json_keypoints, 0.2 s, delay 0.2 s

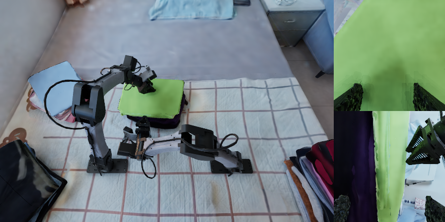R 203 120 95, 97 -2 -25, 25 -3 97, 77. L 423 95 101, 17 -66 -73, -92 -36 12, 51. Camera -137 -11 848, 48 2 -88, 1 -100 -2
{"right": {"points": [86.4, 122.2, 125.5, 190.5, 121.8, 48.7, 214.6, 118.9, 142.2]}, "left": {"points": [402.9, 174.3, 189.3, 390.1, 82.3, 105.5, 456.0, 108.2, 97.2]}}

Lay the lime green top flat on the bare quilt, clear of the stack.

{"right": {"points": [86.5, 122.6, 116.0, 190.5, 120.8, 39.0, 214.8, 119.8, 132.8]}, "left": {"points": [383.2, 175.1, 183.7, 371.2, 83.8, 99.1, 436.1, 109.9, 90.9]}}
